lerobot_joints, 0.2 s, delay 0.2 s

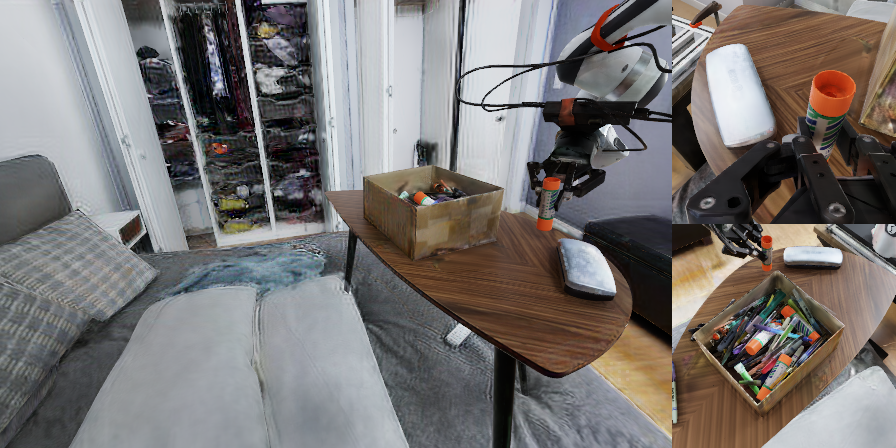R joints -34 31 7 -88 29 71 34, 496 -103 81, -38 74 -56, 89 46 -1, 25. Camera 47 463 315, 88 -26 -40, -31 -95 -4
{"j1.pos": -34.0, "j2.pos": 30.6, "j3.pos": 7.1, "j4.pos": -88.0, "j5.pos": 28.6, "j6.pos": 71.4, "j7.pos": 34.4, "grip.pos": 29}

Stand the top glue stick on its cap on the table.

{"j1.pos": -34.7, "j2.pos": 34.6, "j3.pos": 7.6, "j4.pos": -84.5, "j5.pos": 31.2, "j6.pos": 69.0, "j7.pos": 35.6, "grip.pos": 0}
